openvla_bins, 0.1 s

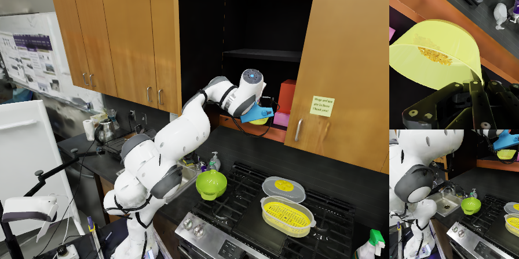R 261 -80 1089, 16 32 93, -97 21 10, 6. Camera 1145, 0 -91 -42

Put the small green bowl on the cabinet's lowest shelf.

131 124 137 128 126 128 0
